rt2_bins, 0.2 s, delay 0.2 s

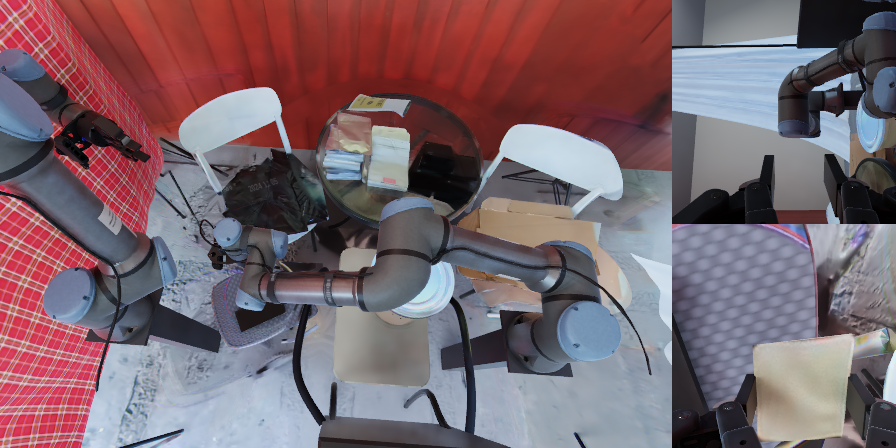R 212 279 -168, 0 -1 -100, 97 24 0, 60. L 330 473 301, -44 -90 0, 0 0 -100, 36. Camera -141 -25 946, 44 2 -90, 7 -100 1

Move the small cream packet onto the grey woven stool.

0 123 128 121 128 128 131 197 128 128 128 128 128 128 149
